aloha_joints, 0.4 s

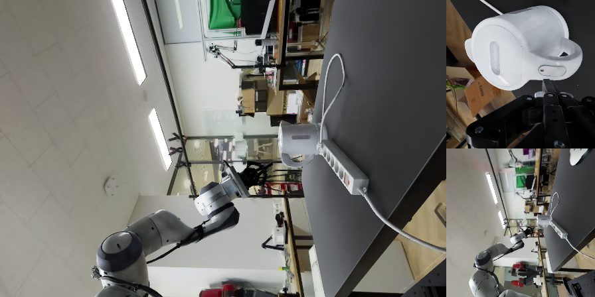R joints 15 27 5 -104 -45 147 3, 705 207 224, 48 -21 -85, -64 57 -50, 0. Camera -25 -579 300, 73 68 11, 7 9 -99
[0.266, 0.466, 0.094, -1.815, -0.794, 2.558, 0.058, 0.00]

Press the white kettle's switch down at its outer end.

[0.269, 0.510, 0.080, -1.816, -0.833, 2.603, 0.102, 0.00]
